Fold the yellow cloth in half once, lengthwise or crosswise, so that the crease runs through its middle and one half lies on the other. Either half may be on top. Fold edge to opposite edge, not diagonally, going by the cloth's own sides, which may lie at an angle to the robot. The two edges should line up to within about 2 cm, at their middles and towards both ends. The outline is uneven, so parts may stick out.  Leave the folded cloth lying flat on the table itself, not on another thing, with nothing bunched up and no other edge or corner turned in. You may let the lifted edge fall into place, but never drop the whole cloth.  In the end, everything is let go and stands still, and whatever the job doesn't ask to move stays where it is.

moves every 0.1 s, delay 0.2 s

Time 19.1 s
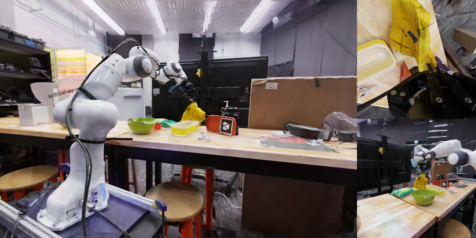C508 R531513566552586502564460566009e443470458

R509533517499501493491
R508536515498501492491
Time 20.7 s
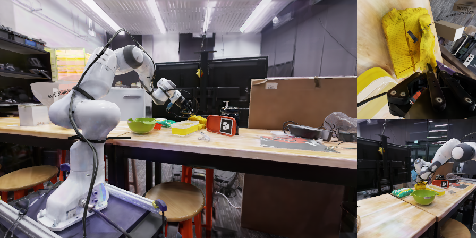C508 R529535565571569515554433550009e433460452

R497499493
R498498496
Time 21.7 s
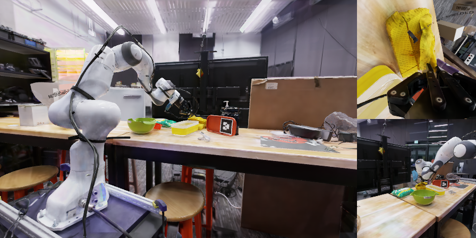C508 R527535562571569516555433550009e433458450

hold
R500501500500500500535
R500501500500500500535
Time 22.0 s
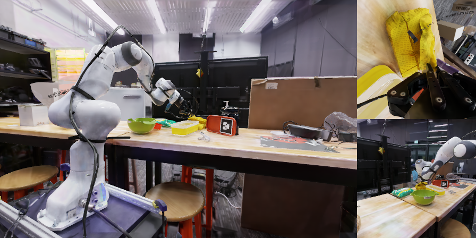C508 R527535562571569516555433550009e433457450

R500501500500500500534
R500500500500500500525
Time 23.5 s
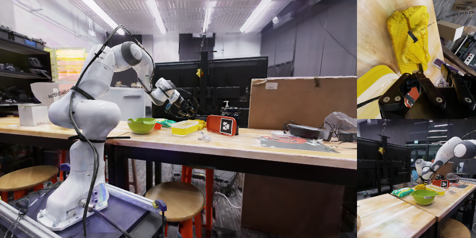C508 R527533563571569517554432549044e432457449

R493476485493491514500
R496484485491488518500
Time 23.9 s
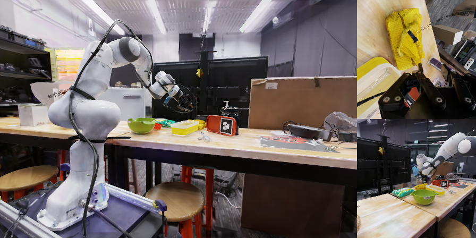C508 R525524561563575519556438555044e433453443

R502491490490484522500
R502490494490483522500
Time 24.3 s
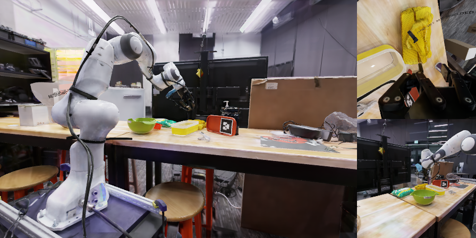C508 R526520555544588519558456568044e437451440

R503495503494487516500
R503500508496491511500
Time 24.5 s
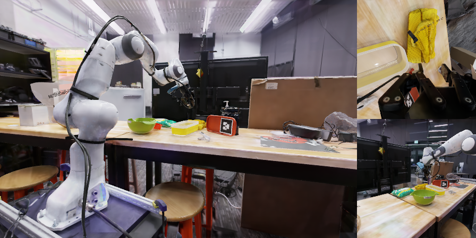C508 R526518552534592518557465574044e439452439

R501505512498494506500
R499507512499496505500
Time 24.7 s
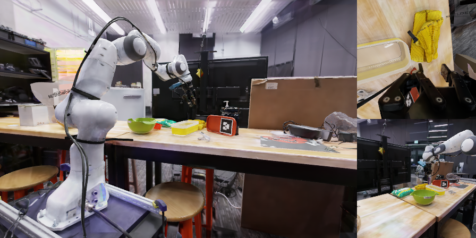C508 R527516551529594517556469577044e441453440

R498506511499497504500
R499505508499497504500
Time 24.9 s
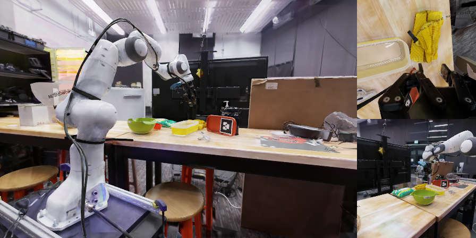C508 R527517552528595517555470578044e442454441

R501502507500498503500
R503498506
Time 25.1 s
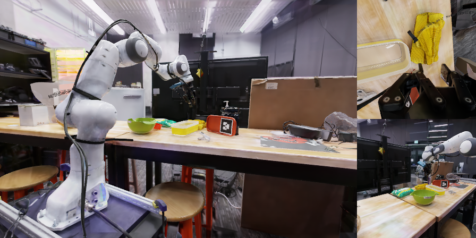C508 R526518553526595516554472579044e442455442

R503496504
R501495502
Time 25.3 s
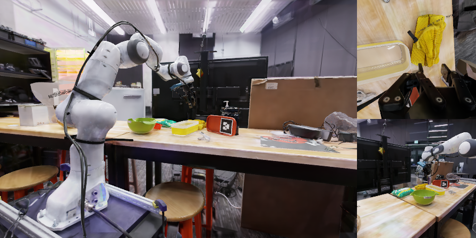C508 R526519554524596516554473580044e443456443

R499497501
R498499500
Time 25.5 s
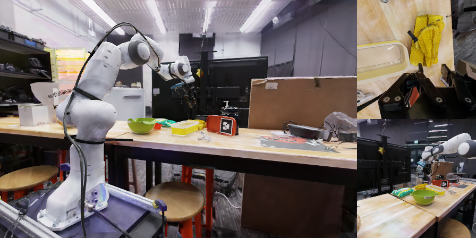C508 R527518555524596517554473580044e444456443

hold
R499501498
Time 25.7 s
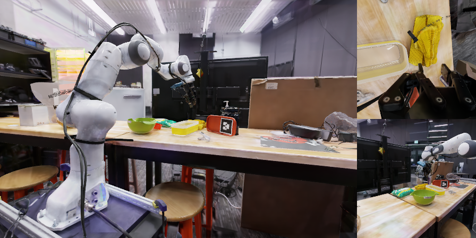C508 R527518555524596517554472580044e444456443

R499501498
R499501498
R499501498
R499501498
R499501498
R499500498
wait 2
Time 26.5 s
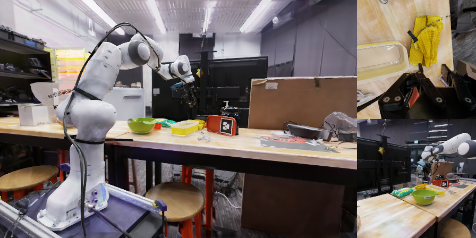C508 R527518555524596517554473580044e444456443

hold
hold
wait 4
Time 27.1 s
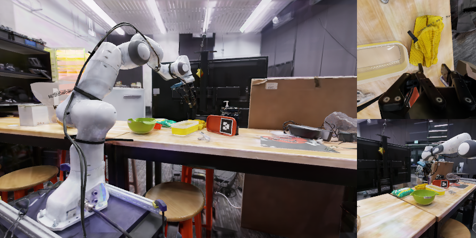C508 R527518554524596517554473580044e444456443

hold
hold
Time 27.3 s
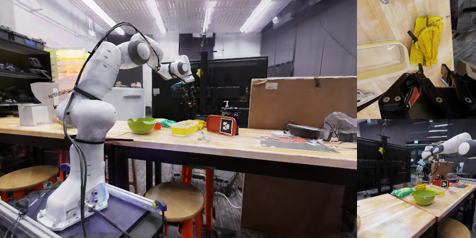C508 R526518554524596517554473580044e444456443

hold
hold
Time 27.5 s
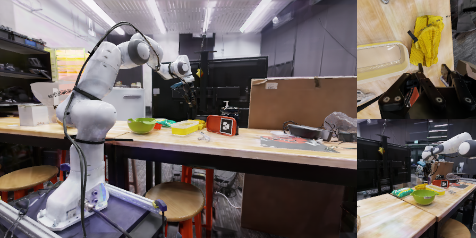C508 R526518554524596517554473580044e444456443

hold
hold
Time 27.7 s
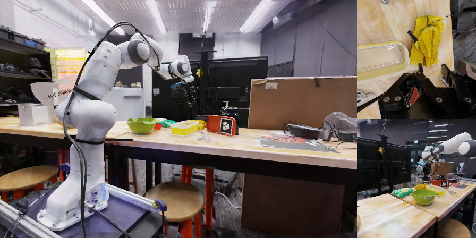C508 R526518554524596517554473579044e444456443

done
